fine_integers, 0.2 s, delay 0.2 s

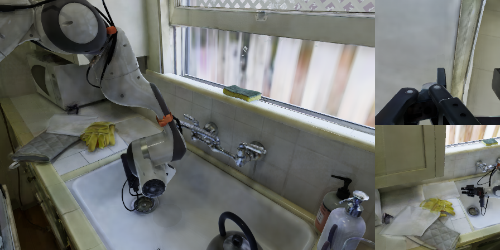R 582 186 2, 47 85 -23, 1 26 97, 50. Camera 169 -542 554, 58 67 -47, 76 -65 1
58227,18643,231,4226,21620,16528,4991

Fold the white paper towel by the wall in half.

58780,18514,620,4366,21319,16664,5012
